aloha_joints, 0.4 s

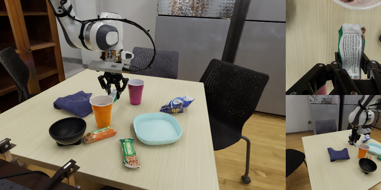R joints 8 45 -9 -103 10 147 -14, 642 3 80, 0 0 -100, -10 99 0, 39. Camera -3 -340 435, 86 27 -43, 32 -95 4
[0.145, 0.782, -0.149, -1.802, 0.169, 2.570, -0.236, 0.44]

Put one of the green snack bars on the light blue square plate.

[0.146, 0.744, -0.151, -1.814, 0.158, 2.546, -0.246, 0.00]
